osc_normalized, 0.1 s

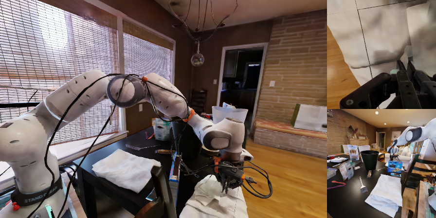R 599 -434 38, 2 0 -100, -1 100 0, 9. Camera 1 -601 537, 70 68 -21, 70 -71 2

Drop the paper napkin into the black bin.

[0.001, -0.026, 0.134, 0.000, 0.000, 0.000, 1.00]
